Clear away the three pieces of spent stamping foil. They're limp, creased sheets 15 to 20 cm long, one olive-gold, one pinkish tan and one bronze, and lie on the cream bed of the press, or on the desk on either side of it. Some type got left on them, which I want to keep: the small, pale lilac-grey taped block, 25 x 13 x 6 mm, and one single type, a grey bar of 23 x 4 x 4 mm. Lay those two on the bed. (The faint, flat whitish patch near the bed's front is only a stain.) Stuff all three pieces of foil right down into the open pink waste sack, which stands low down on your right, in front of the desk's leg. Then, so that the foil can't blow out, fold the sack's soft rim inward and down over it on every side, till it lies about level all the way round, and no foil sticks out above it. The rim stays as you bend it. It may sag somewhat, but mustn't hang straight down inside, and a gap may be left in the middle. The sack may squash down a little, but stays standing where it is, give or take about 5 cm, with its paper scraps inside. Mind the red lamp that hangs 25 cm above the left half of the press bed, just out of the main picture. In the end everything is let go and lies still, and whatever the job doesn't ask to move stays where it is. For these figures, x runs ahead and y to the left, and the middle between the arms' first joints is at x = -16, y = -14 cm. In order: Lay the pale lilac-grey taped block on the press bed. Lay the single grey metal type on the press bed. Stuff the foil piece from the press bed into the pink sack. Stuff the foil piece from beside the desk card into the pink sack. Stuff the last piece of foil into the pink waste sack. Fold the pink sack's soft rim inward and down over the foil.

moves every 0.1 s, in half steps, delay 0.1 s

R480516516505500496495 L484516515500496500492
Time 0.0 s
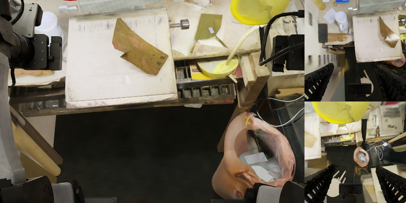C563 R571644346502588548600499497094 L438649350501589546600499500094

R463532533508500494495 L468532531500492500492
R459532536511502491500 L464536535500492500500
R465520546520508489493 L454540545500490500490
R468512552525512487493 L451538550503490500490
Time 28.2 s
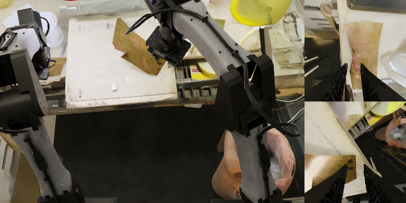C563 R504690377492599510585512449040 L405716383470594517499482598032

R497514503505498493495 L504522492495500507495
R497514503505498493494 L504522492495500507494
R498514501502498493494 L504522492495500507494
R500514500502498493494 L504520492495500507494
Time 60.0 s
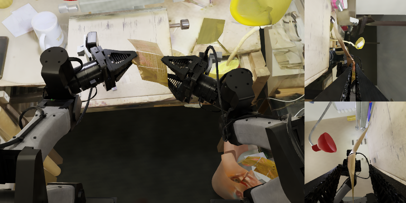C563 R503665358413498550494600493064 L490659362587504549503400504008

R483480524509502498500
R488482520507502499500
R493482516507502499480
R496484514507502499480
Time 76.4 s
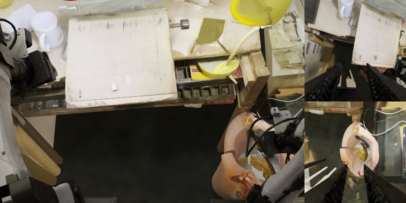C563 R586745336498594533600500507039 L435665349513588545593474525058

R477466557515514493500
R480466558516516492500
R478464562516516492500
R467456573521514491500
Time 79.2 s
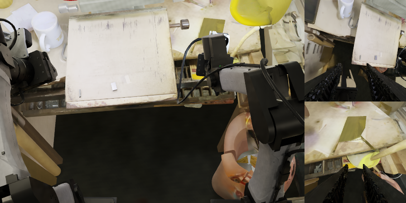C563 R541714395511571570599498486036 L435665349513588545593474525058

R471476572518514493500
R478482559515512493500
R485488551512512493500
R489490543512512493500
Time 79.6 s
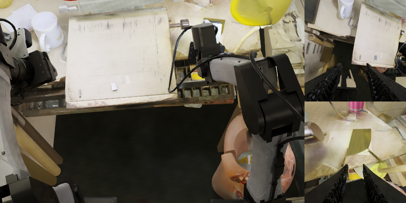C563 R536710405513566574599499483036 L435665349513588545593474525058

R488492539509512492500
R489492534509510492500
R489492534511510494500
R493494532511510494500
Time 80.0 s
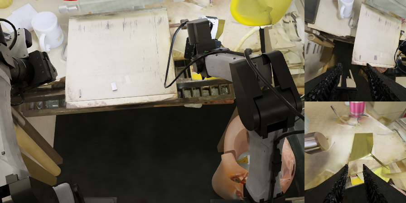C563 R535709408515564575598499482036 L435665349513588545593474525058

R491496533509508492500
R491494530509508492500
R493494526508508494500
R495496519508508494500
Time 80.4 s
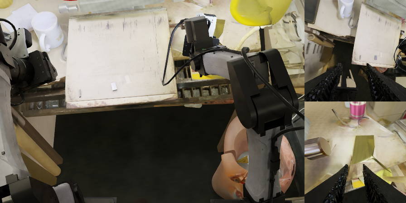C563 R533709411516563576598499481036 L435665349513588545593474525058

R497498518508508494500
R497500518508508494500
R497502518506506495500
R497498515506506495500
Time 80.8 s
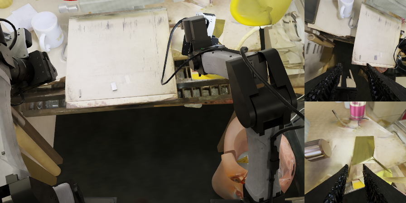C563 R533709411517563576598498480036 L435665349513588545593474525058

R500492513506504498500
R500488510507504499500
R501490507
R499494506
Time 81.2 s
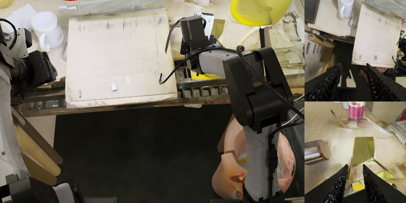C563 R533709412520561576597496477036 L435665349513588545593474525058

R497496505
R495498504
hold
hold
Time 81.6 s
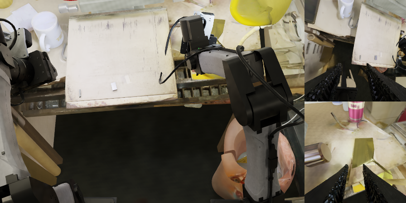C563 R533709413520560577597497477036 L435665349513588545593474525058

hold
hold
hold
R500512516498494501495
R499522527496490501495
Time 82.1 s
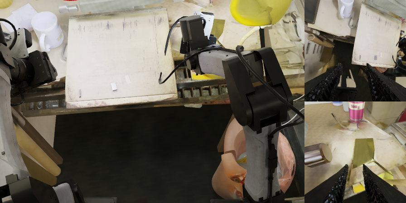C563 R533709413520560577597497477035 L435665349513588545593474525058

R500526531496488501500
R499530524496488501500
R505526519497490500500
R504520517497490500500
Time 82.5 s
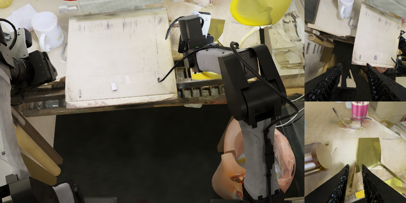C563 R531713417518561577598497480032 L435665349513588545593474525058

R504516515497492500500
R504514512500492500500
R506514511500494500500
R506518508
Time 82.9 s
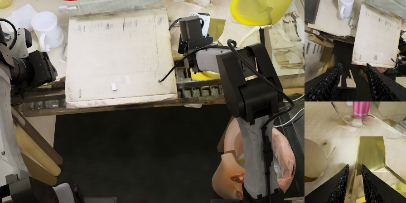C563 R531716418516561577598497481032 L435665349513588545593474525058

R508516506497494500495
R507510505497494500495
R507502505500494500494
R507502505500496500494
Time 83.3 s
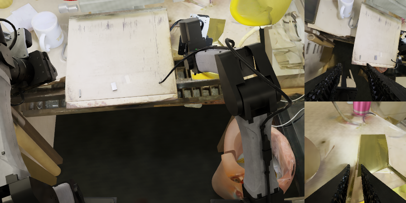C563 R531718419516561577598497482026 L435665349513588545593474525058

R507504505500496500494
R507506502497496500494
R507506502497496500494
R503504500497496500494
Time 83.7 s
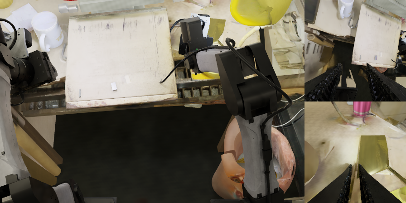C563 R532718419515561578598498482018 L435665349513588545593474525058

R500504500499498498494
R499504498499498498495
R499504498500500500495
R499502498500500500495
